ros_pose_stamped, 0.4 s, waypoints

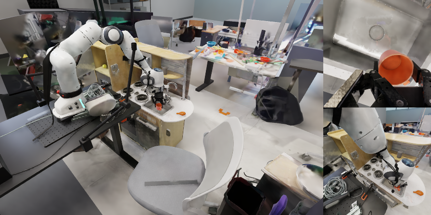R 546 -273 35, 2 -1 -100, 43 -90 2, 58. Camera -317 -1081 903, 60 54 -60, 67 -74 1
pose: {position: {x: 0.5457, y: -0.2732, z: 0.0352}, orientation: {x: 0.975, y: 0.220, z: 0.011, w: 0.008}}
gripper: {position: 0.0579}

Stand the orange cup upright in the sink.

pose: {position: {x: 0.5508, y: -0.2349, z: -0.0146}, orientation: {x: 0.976, y: 0.216, z: 0.011, w: 0.025}}
gripper: {position: 0.0180}
